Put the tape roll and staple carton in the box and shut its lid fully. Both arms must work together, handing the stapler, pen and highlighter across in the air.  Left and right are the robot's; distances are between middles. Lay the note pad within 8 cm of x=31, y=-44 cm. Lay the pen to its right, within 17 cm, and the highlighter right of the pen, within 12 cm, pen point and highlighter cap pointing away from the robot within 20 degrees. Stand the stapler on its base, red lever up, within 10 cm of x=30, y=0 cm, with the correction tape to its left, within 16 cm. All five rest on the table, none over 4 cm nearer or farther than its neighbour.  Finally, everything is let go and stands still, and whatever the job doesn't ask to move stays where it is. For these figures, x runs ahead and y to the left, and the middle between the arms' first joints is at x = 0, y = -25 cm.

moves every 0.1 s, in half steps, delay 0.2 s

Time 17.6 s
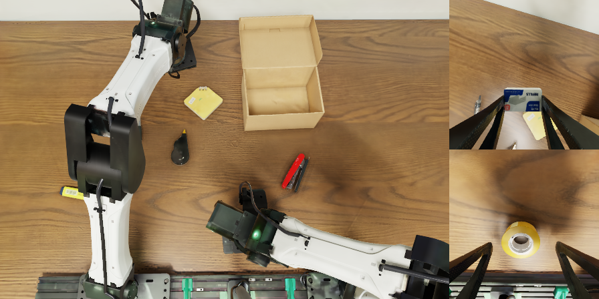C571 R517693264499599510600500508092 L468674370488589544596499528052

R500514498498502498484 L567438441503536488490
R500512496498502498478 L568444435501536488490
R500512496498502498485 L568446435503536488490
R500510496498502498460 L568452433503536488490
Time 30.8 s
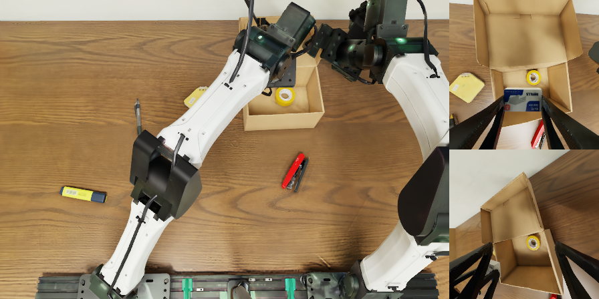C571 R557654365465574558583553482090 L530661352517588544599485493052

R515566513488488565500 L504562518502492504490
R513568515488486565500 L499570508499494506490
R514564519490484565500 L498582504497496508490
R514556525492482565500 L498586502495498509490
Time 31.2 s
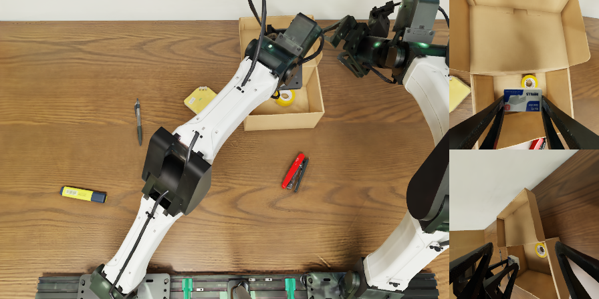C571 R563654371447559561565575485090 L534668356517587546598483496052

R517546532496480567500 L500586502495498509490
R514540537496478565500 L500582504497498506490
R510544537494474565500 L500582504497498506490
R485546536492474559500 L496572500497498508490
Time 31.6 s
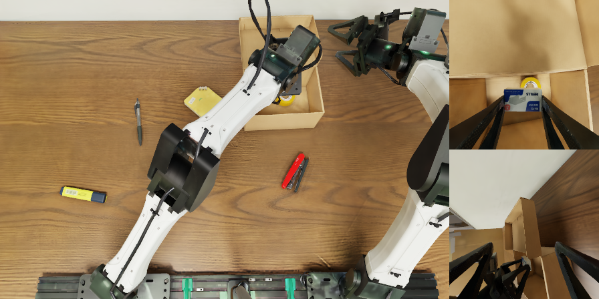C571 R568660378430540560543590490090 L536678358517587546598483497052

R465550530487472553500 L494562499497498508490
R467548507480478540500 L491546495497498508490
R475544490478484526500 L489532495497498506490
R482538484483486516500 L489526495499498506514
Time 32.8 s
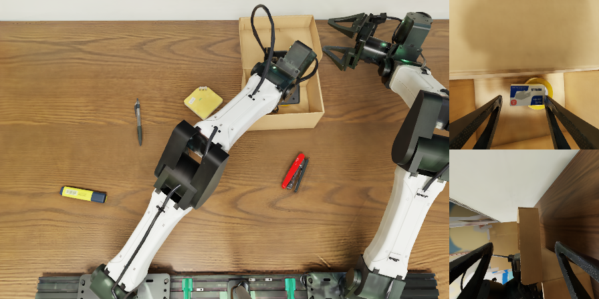C571 R566666387414515549512599491090 L536689358513588545599486497064

R502508500 L487382493506500495500
R502508500 L494354505513500489500
R502506500 L503356514519500484500
R502504500 L504344516520500482500
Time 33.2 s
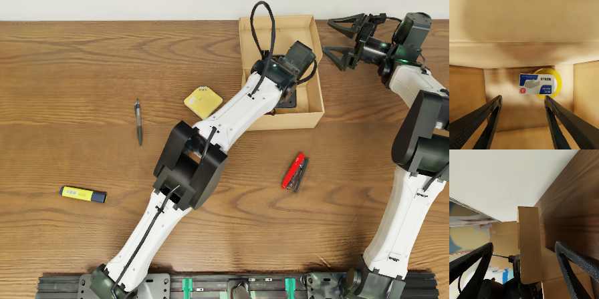C571 R566666387414514549512599491090 L532688353508592538600492499064

L499370512517500486500
L492390503513512491500
L485404495511524493500
L485412489511540493500
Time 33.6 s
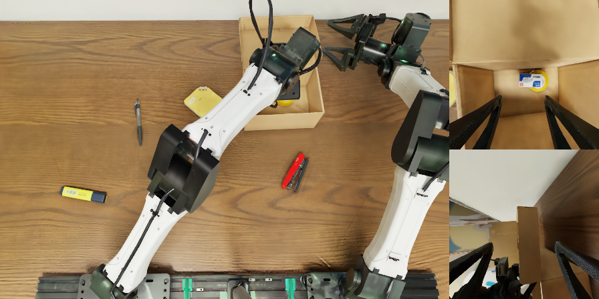C571 R566666387414515549512599492090 L532676354511590542599489498064

L491420489513550493500
L487430489511556493490
L487438485511558493490
L488440481511560493494
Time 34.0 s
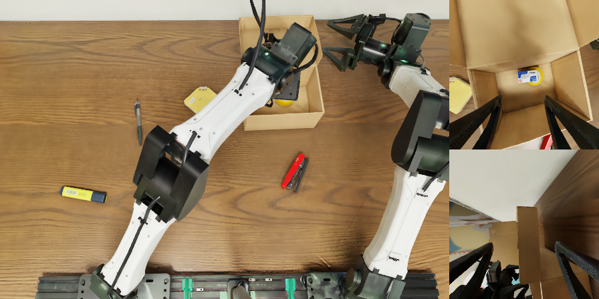C571 R566666387414515549512599492090 L531671351518589543598489481062

L488438475511562493500
L489436473513564493500
L489434473513564491500
L489436473515564490500
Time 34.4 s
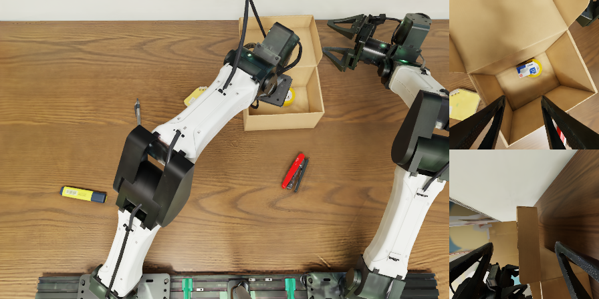C571 R566666387414515549512599491090 L529670348528588537589490456054

L489438473515564488500
L489442471515564488500
L491442471515564488500
L491444469515564488500
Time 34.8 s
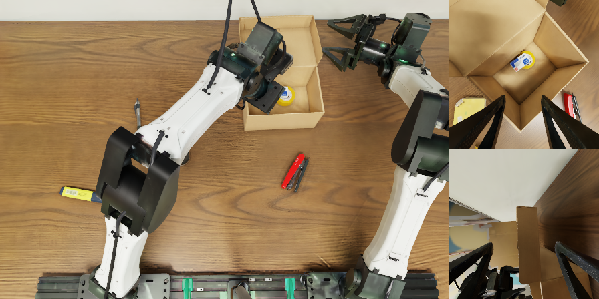C571 R566666387414515549512599491090 L526668344538588529574491433054

L489444467515564488500
L489446467515564487500
L491448467517564486500
L495452468517564486500
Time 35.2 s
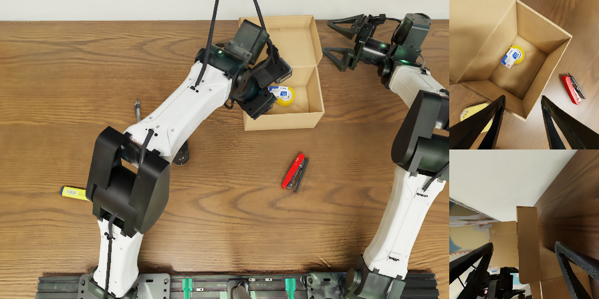C571 R566666387414515549512599491090 L524668339545587519552492415054

L497456468517564484500
L508464479517560484500
L517474490517556484500
L528490497515540485500
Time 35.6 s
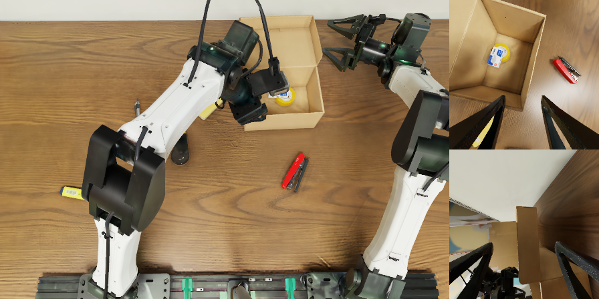C571 R566666387414515549512599491090 L521669334549587506526493404054

L532508501511526485500
L530510499505514487500
L527516491499510490500
L529516489497508490500
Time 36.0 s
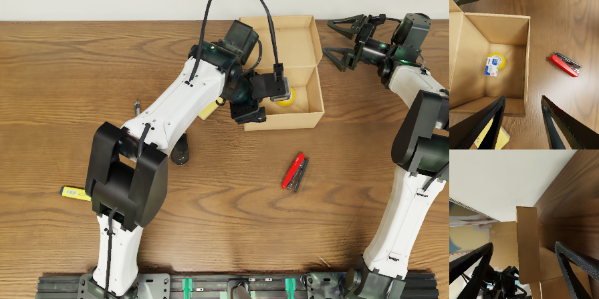C571 R566666387414515549512599491090 L523670334552585504509499400054

L527514489497508490500
L523510490495506490500
L521506490495506490500
L519502490495504490500
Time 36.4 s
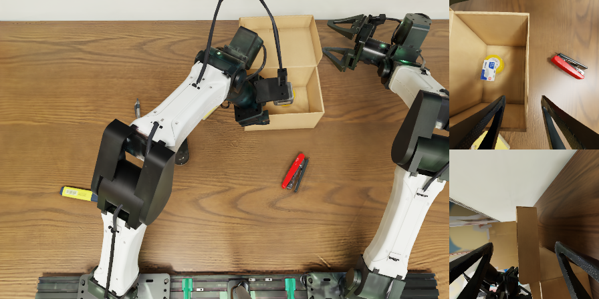C571 R566666387414515549512599491090 L526674334553585504507500400054

L521500492497504490500
L522502494497504490500
L522502494495504492500
L515502492493504493500
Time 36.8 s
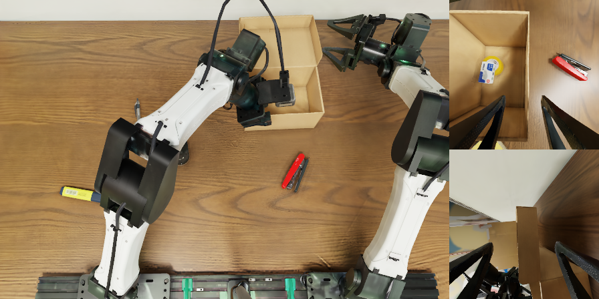C571 R566666387414515549512599491090 L528675334553585504506501400054

L514492495495504492500
L514482497497502490500
L514478499499502490500
L514478499499504490500
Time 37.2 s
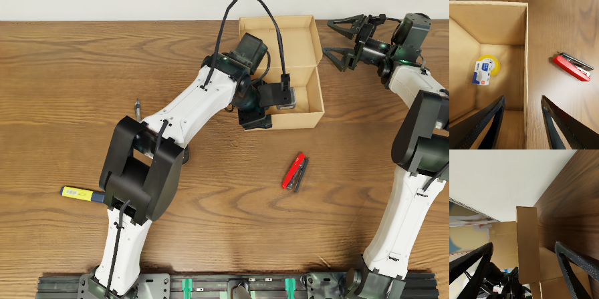C571 R566666387414515549512599491090 L528678334552585502506499400054

L514478499499504490500
L512480501501502492500
L506488501
L502492502
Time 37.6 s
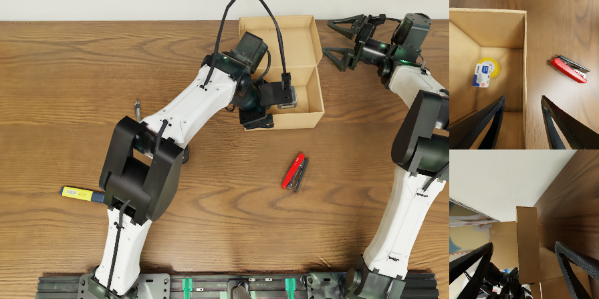C571 R566666387414515549512599491090 L529677333555584501505498400054

L502494502
L500494502
L500494502
L498496500
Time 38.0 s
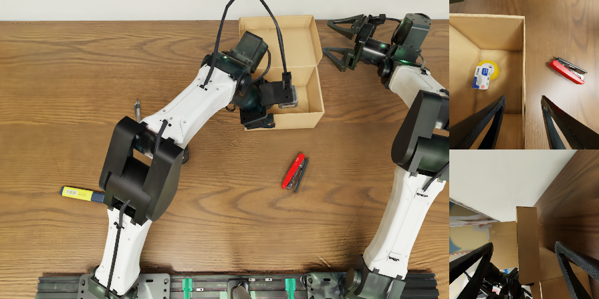C571 R566666387414515549512599491090 L530676333556583501505497400054

L498496500
L498496500
L498496498
L498496500
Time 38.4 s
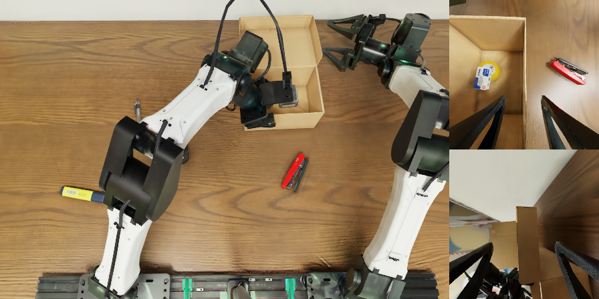C571 R566666387414515549512599491090 L530676334556583501505498400054

L498496500
hold
L498496500
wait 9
R476504506500492500500 L498502496
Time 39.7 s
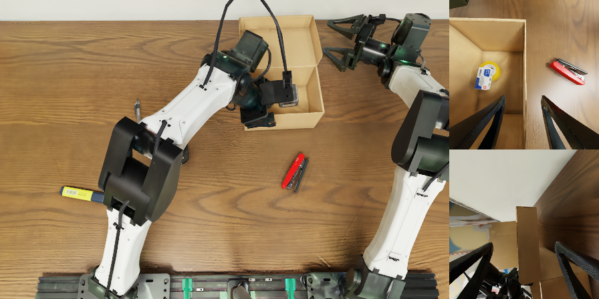C571 R566666387414515549512599491090 L530675334556583501505498400054

R453508513500486500500 L495502494
R447502517506484499500 L495504494
R451490515510484499500 L498504496
R465482513512486499500 L498506498500498502482
R473478515512488499500 L498506500500498502482
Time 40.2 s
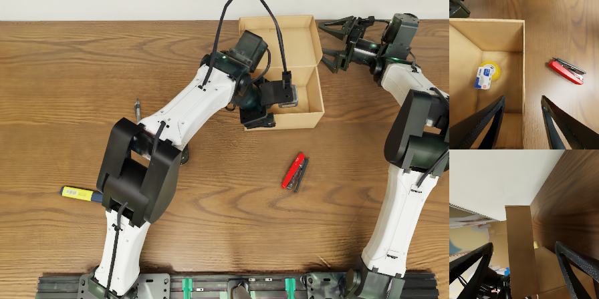C571 R560670388412516545511598486090 L530675333556583501505498400054

R475480512512488499500 L498506500500498500473
R471484511512488499500 L500504500500500500481
R467486509512486499500 L500504498498500500473
R467484509512486501500 L500502500500500500481
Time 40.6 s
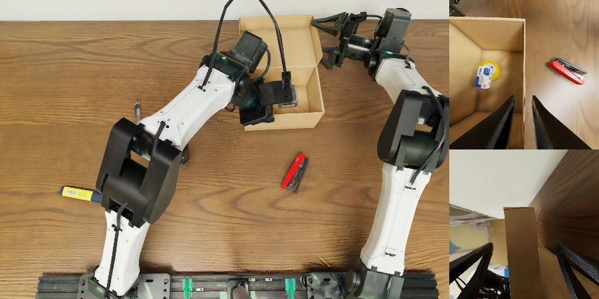C571 R557670390411517541512598487090 L530675333556583502506498400023

R477456510516490500500
R485430512520492498500 L500504498
R491428507524492494500 L500504498
R490438501529490491500 L500504498
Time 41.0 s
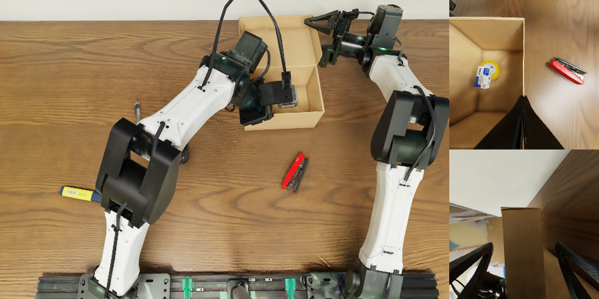C571 R553670391409516538513598488090 L530675333556583502506499400002

R487442493543488484500
R485430489554488481500
R483414490566486476500
R483400490568486473500
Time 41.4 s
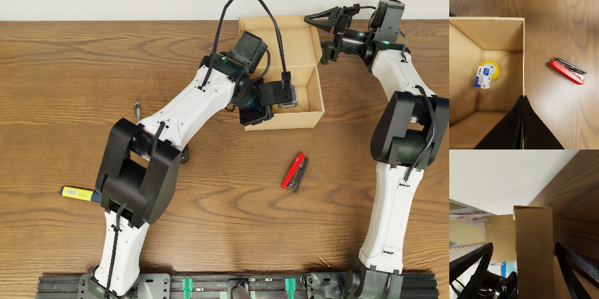C571 R552668391409518537517598493090 L530675333556583502506499400002

R485394487572486471500
R487394489576486471500
R487390487576486471500
R486386483576486471500
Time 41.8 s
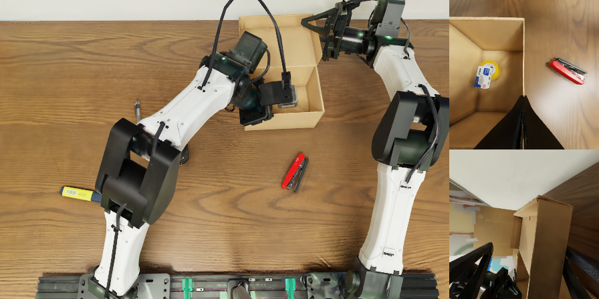C571 R551664388409520535527595515090 L530675333556583502506499400002

R486384479575484469500
R485388473573484469500
R485394471573482469500
R485398465573480469500
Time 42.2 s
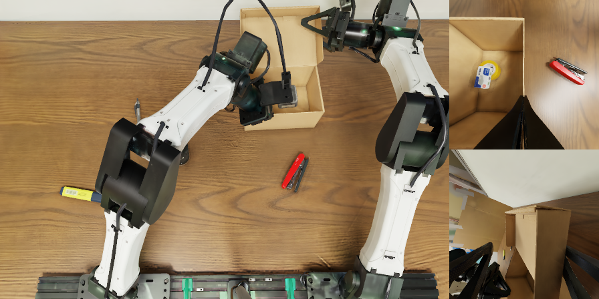C571 R550657386409524535537585538090 L530675333556583502506499400002

R486404459571478467500
R486410455569476465500
R485414451571474465500
R487414453573472465500
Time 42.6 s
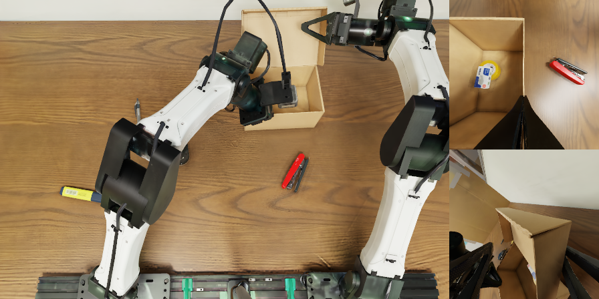C571 R549651380410529533544568558090 L530675333556583502506499400002

R489416451571470465500
R489420453567470467500
R491422467562476474500
R489424473552480479500
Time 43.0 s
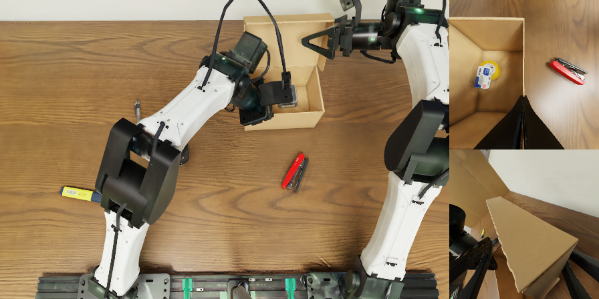C571 R549649371412538528545549574090 L530675333556583502506499400002

R489430471541484484500
R489442471531486487500
R489450473525488488500
R489454473521488490500
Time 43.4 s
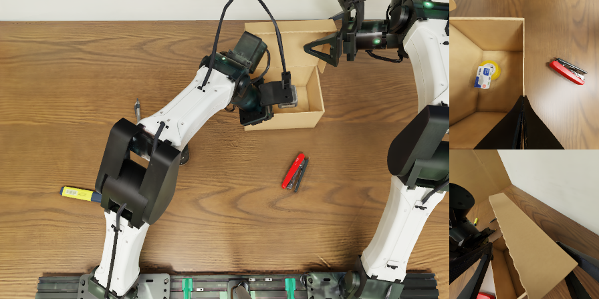C571 R549645368414542528542531585090 L530675333556583502506499400002

R489452473519490490500
R490450475521490490500
R490450477519492492500
R490450483518492494500
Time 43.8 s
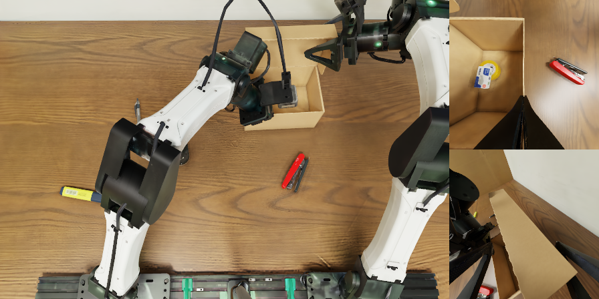C571 R549645365415546525540526588090 L530675333556583502506499400002

R491454487516494498500
R491454493516496498500
R491454493514496501500
R491454493514496501500
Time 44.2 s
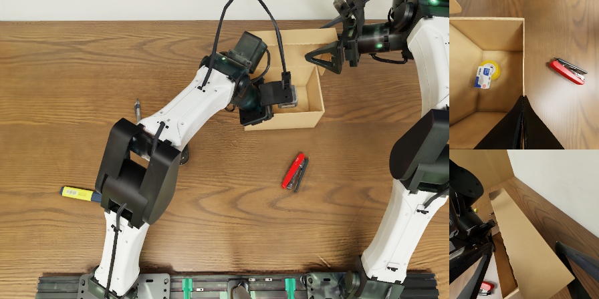C571 R549644363416548524539524589090 L530675333556583502506499400002

R491458495514496501500
R494470497510498501500
R496484498
R498494500
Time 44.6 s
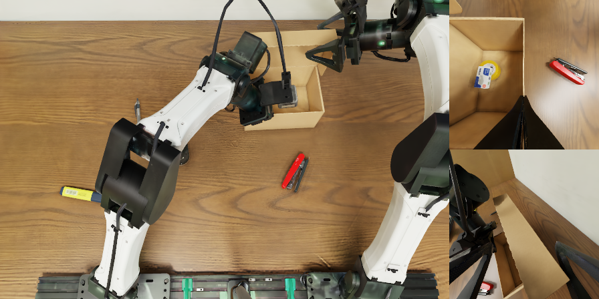C571 R548640362416547526538519590090 L530675333556583502506499400002

hold
R500506500
R500506500
R500506500
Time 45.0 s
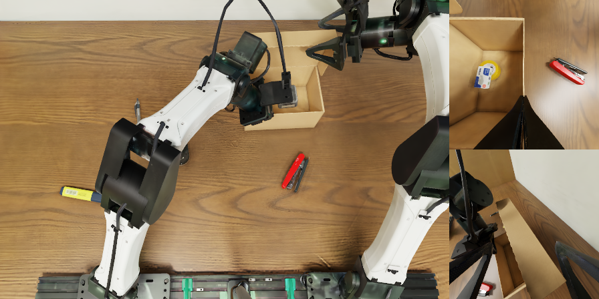C571 R547638362415546527538517591090 L530675333556583502506499400002

R500504500
hold
hold
hold
